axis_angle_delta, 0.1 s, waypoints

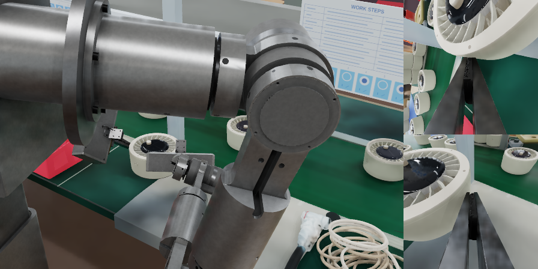R 549 -175 141, 81 30 -51, 32 -95 -5, 0. L 563 -10 148, 62 -39 -68, -76 -7 -65, 0. Base. Camera -501 -562 887, 82 25 -51, 30 -95 0

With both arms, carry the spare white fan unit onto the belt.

right position: 0.0 0.1 0.0
left rotation: -0.48 0.46 0.75 0.2
base: 0.8 -0.5 -0.4
